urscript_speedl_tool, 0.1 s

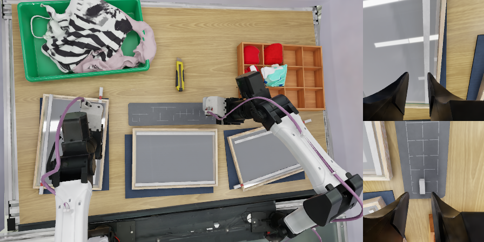R 292 811 84, -41 91 0, -2 -1 100, 33. L -133 797 -19, -1 95 32, 100 4 -7, 26. Camera 864, 18 98 7, 98 -18 0

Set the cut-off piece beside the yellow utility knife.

speedl(in_tool([0.014, 0.003, -0.005, -0.02, 0.03, -0.03]), a=5) # right
rq_move(168) # right
speedl(in_tool([0.000, 0.000, 0.000, 0.00, 0.00, 0.00]), a=5) # left
rq_move(182) # left
